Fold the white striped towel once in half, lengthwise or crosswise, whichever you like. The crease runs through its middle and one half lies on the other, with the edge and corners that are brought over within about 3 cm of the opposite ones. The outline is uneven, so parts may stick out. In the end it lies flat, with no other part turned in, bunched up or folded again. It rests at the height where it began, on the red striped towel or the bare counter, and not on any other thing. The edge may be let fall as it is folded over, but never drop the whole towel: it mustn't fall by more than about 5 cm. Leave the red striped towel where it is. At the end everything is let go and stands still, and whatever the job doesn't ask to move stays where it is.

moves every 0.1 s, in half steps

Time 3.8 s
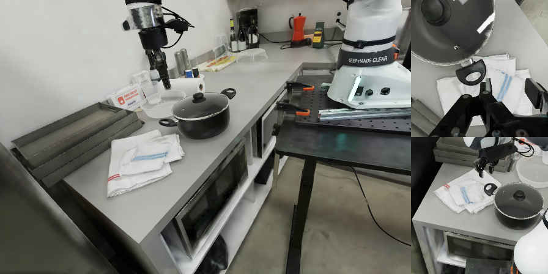C534 R459554406502600499523499403046e561428408

R434552500501482503500
R432558501501486503500
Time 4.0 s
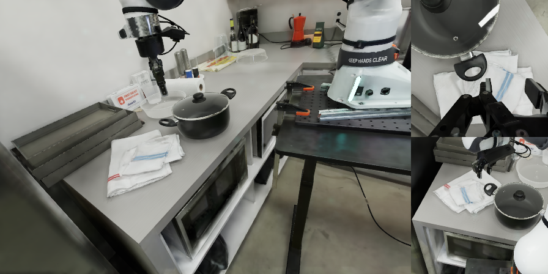C534 R456557406501600499526499404046e557430409

R427562503501490503500
R422566504503490503500
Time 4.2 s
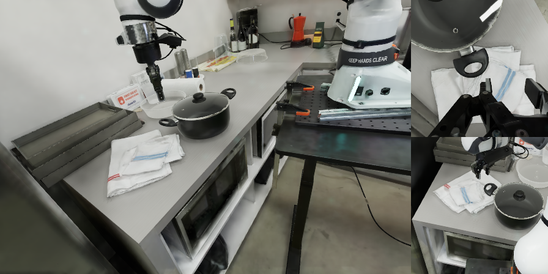C534 R452561405501600498528498404046e554433410

R433556503504492501500
R438554505504494501500
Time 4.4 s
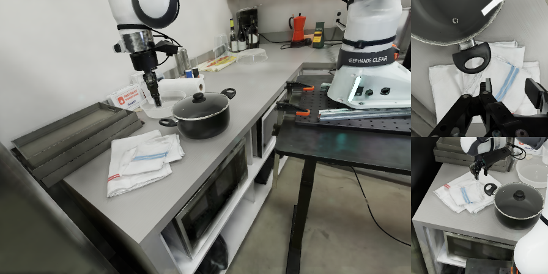C534 R447567405500600498530498404046e548438411

R443546505
R447538506
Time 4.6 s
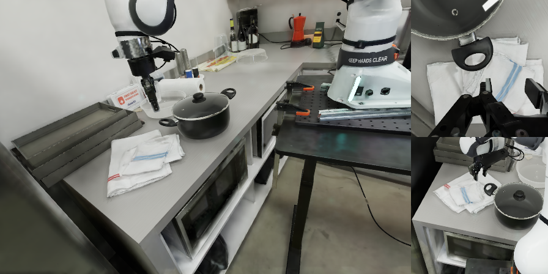C534 R445569405500600498530498405046e546441411

R453534506
R459528507
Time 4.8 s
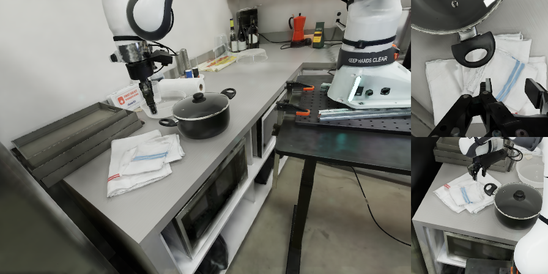C534 R442572405500600498530498405046e543444411

R463524508
R468520507
